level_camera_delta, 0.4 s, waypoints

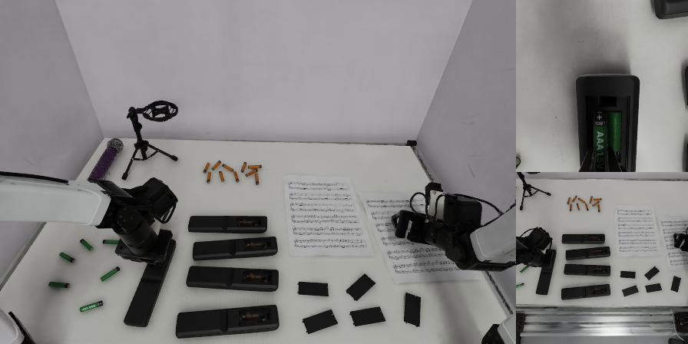R 415 639 549, -4 58 81, -99 -16 6, 94. L -228 634 434, 0 97 26, 99 3 -13, 9. Camera 670, 1 65 76, 100 -2 0

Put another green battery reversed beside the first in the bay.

R500500500500500500500 L501496504501500500515
